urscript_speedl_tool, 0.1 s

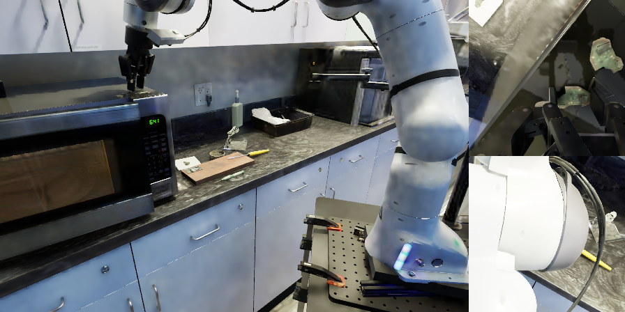R -297 138 826, -26 96 8, -29 0 -96, 40. Camera 496, 0 41 91, 100 1 0

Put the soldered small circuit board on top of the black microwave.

speedl(in_tool([0.003, -0.003, 0.002, 0.00, 0.00, 0.00]), a=5)
rq_move(255)
